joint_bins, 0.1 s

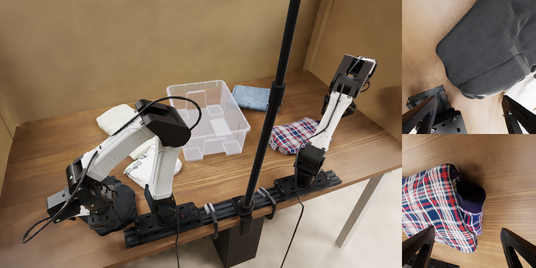R joints -56 130 111 -85 -17 -42, 255 -537 95, 10 37 -92, -26 -89 -38, 73. L joints 97 76 44 -65 20 17, 39 421 98, 37 -7 -93, 92 -13 38, 71. Camera -559 313 867, 72 -23 -65, -31 -95 0

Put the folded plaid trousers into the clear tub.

128 128 128 128 128 128 193 124 130 118 143 127 121 192
